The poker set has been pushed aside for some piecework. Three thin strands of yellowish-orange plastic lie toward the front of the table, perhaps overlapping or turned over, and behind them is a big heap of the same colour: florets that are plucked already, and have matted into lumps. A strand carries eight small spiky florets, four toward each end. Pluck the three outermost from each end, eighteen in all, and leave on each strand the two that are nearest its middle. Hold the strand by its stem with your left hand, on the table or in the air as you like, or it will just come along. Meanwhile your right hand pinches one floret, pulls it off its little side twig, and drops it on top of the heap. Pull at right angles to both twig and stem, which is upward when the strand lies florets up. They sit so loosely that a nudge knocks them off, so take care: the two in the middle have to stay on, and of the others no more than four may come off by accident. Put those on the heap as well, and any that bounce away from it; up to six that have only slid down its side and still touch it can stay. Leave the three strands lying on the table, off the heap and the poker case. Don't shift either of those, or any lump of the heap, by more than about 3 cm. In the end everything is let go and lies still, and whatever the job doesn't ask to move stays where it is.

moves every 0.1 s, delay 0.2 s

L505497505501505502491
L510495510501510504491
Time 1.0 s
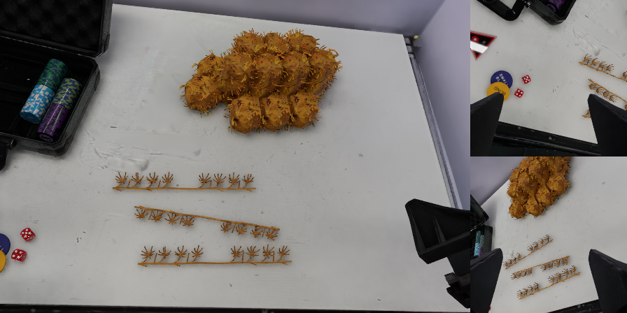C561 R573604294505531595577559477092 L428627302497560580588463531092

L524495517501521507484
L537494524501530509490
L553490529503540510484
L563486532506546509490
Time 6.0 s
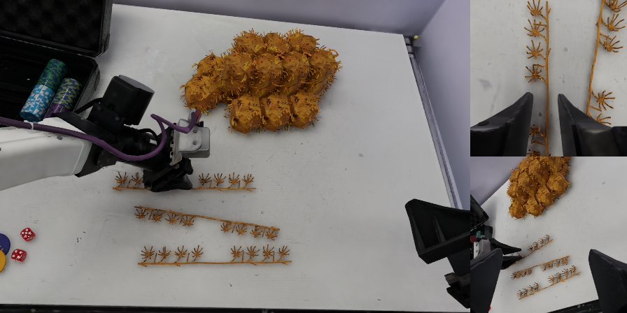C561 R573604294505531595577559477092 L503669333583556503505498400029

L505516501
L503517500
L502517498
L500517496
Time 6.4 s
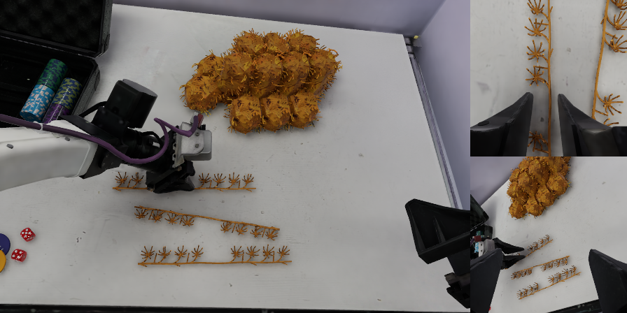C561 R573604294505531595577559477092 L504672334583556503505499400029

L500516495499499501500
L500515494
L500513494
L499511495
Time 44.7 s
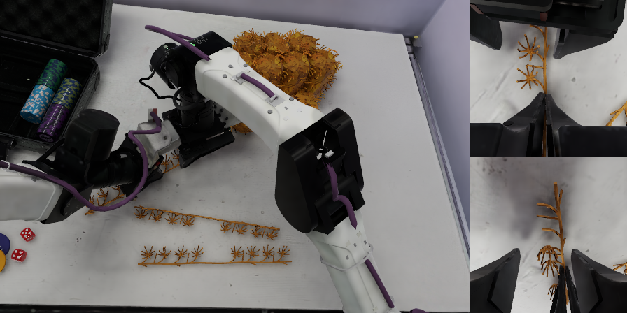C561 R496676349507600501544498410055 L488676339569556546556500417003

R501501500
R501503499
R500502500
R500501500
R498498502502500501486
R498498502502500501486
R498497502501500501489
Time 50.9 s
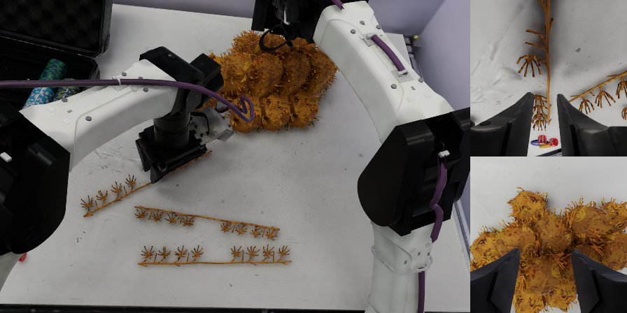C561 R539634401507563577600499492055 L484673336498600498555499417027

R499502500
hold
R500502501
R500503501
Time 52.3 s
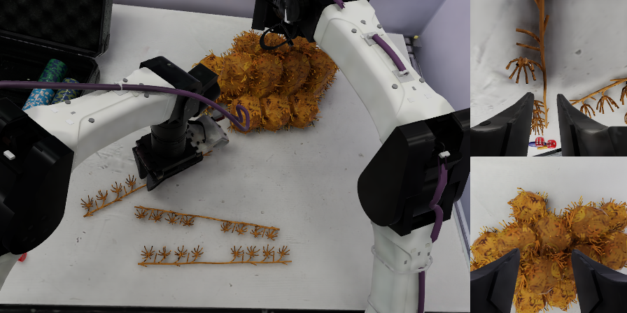C561 R539634401507563577600499492055 L483678334496600496556498417027

R500503500 L502505502502500498500
R500503500 L501505502
R500503500 L501502502
R500503500 L501501502
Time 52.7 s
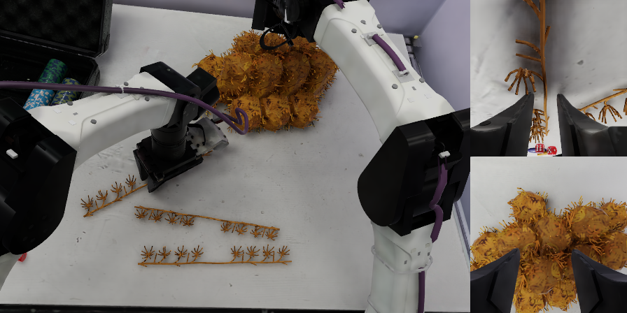C561 R539634401507563577600499492055 L483680335497600497556499417027

R500503500 L501501502
R500503500 L500501502
R500503500 L500501502
R500503500 L501501502
R500502500 L501501502
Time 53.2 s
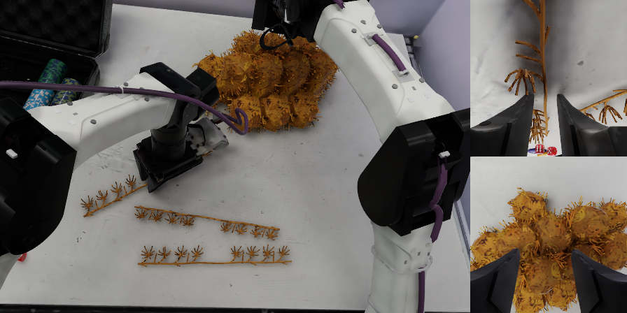C561 R539634401507563577600499492055 L483680335498600497556499417027

R500502500 L501501502
R500503500 L501501502
R501502500 L501501502
R501502501
R500502501
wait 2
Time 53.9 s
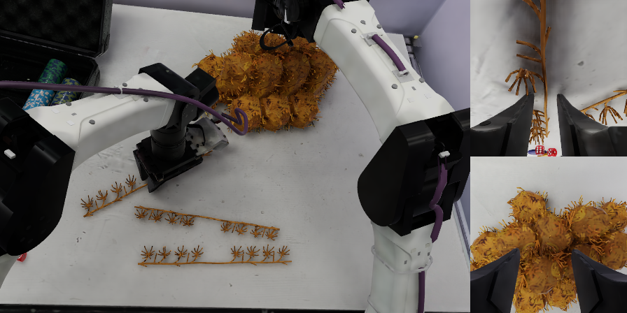C561 R539634400507564577600499492055 L483680335498600498556500417027

hold
hold
hold
hold
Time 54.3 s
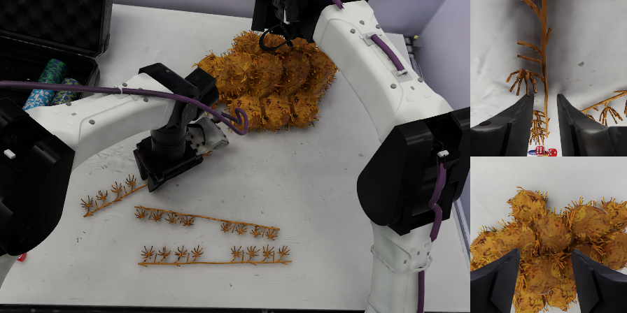C561 R539635401507564577600498492055 L483680335498600498556500417027

R500498500
R500498500 L500502500
L500503500
R500498500 L500503500
L500503500
L500503500500500500472
L500503500500500500472
R500498500 L500503499500500500481
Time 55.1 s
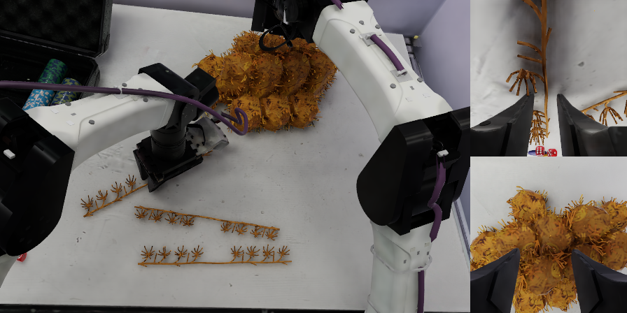C561 R539635401507564576600498492055 L483680335499600499556500417019

L498503499
L498503499
L498503499
L499496499
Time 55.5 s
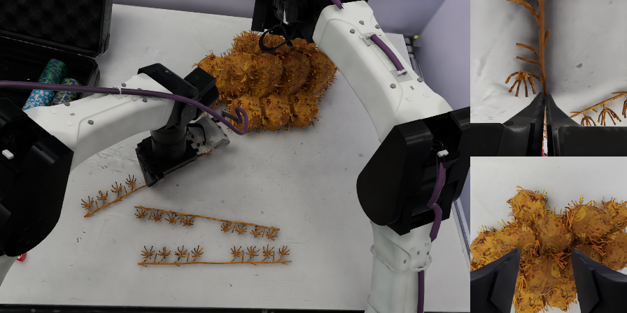C561 R539635401507564576600498492055 L484680335500600499556499417003

L500489500500501500497
R502484495502500501500 L499484499
R504469490503500501500 L498479498499500501497
R507457480506501502500 L498473497499498501497
R509444470508502503500 L498467495498495502497
R494457450508500503500 L496460497499485501497
R478476438507497503500 L494456498500476500497
R464504423504494502500 L484461498500462500497
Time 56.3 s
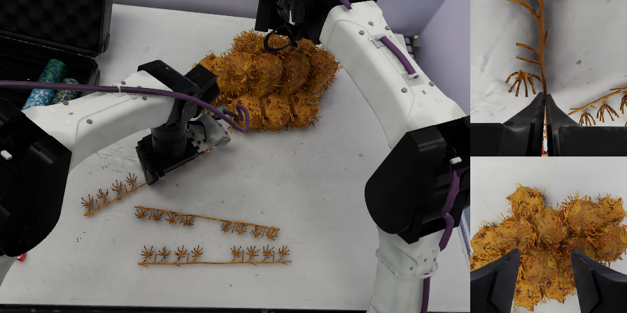C561 R540630396507563577600499491055 L484678336500600499557499418003

R455522418501492501500 L475466499500451499497
R460527416501493501500 L466471501500444499497
R466523417502495502500 L462479500499441499497
R467519418503496502500 L466491499499445499497
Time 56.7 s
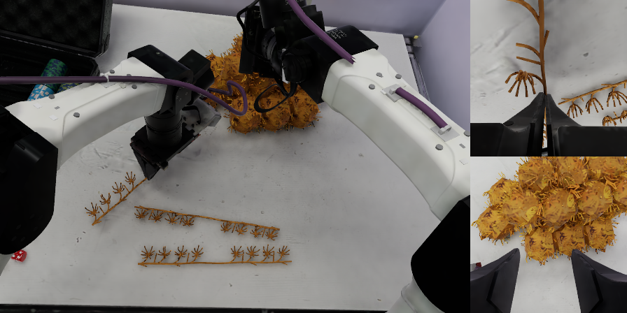C561 R528635367500564576600499502055 L481672337501600500583500445003

R464517420504497502500 L471499499499450499497
R456515424504496503500 L480505499500461500497
R451516426504496503500 L487507500500470500497
R443515433503496503500 L495505500501481500497
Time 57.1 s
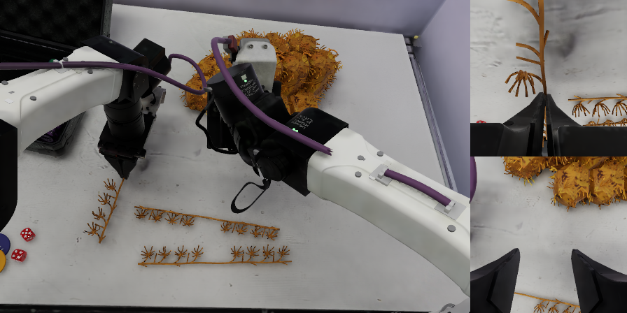C561 R517642343492565576599499511055 L471674336499600498599500485003

R436514439503496504500 L497504500501489500497
R430521448502496502500 L497501500501493500497
R425527455502495500500 L497499499500496500497
R428532465502496499500 L496496499500496500497
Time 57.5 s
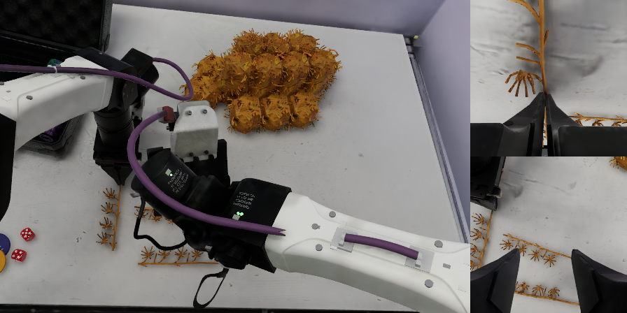C561 R496647320481563575597502523055 L469680336500600498600501502003

R434535472502496499500 L496496499499497500497
R452533484503497499500 L496496499499497501497
R466530492503498499500 L496496499499497501497
R484522500503500499500 L496496499499497501497
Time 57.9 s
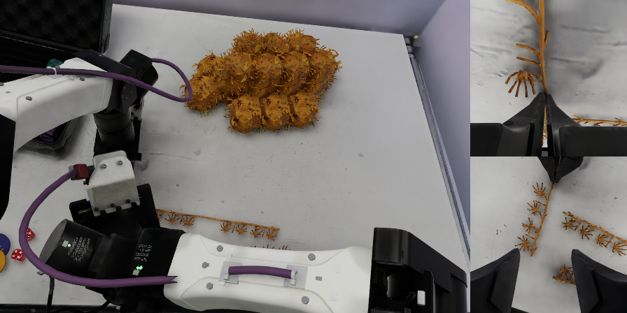C561 R472660307475564572595500533055 L469680336500600498600500503003

R492514506503501500500 L496496499499497501497
R496508507503502500500 L496496499
R499507507503502499500 L496496499
R502507505503501498500 L497496498
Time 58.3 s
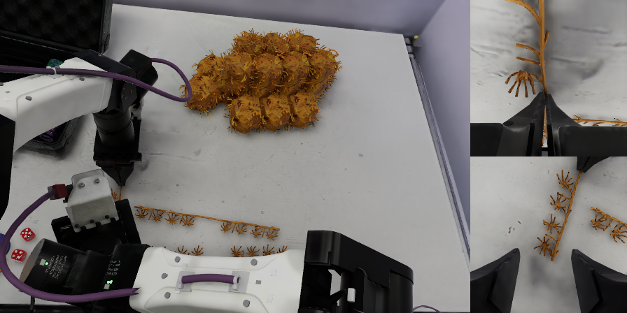C561 R466668306473564572594501534055 L469680336500600498600500505003

R504506504502501497500 L498496498
R505504504502501497500 L499496497
R507504503502501496500 L499496498
R507504503502501496500 L499496498
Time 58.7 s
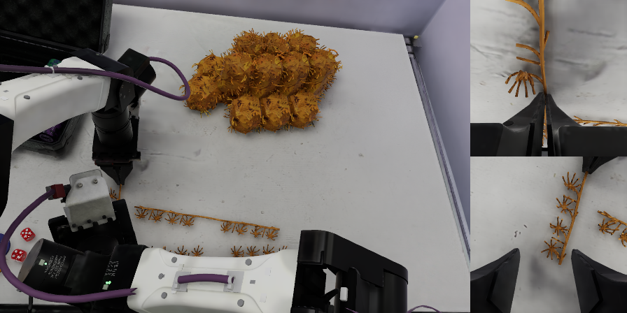C561 R465669306472563572594502534055 L468680336500600498600500506003

R507504503502501496500 L500497500
R507505503502501496500 L501497501
R506505502502501496500 L501497501
R506505501501501496500 L501497501
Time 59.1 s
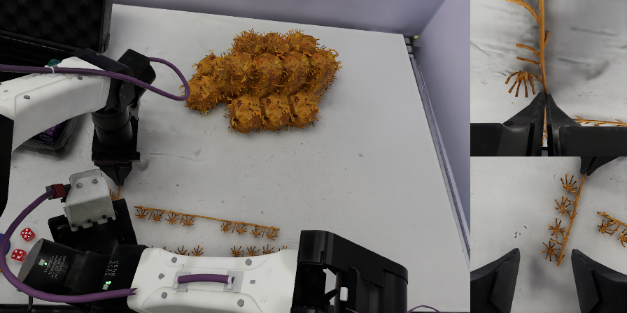C561 R465669306473563573594502534055 L468680336499600498600501506003

R505504500500500497500 L501497501
R504502499 L502498503
R502501499 L502498503
R502500499 L502498503
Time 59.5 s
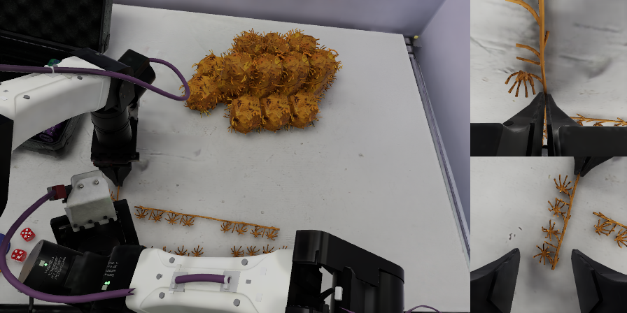C561 R466670307475563574594499533055 L468679335499600497600502506003

L501499502
hold
hold
hold
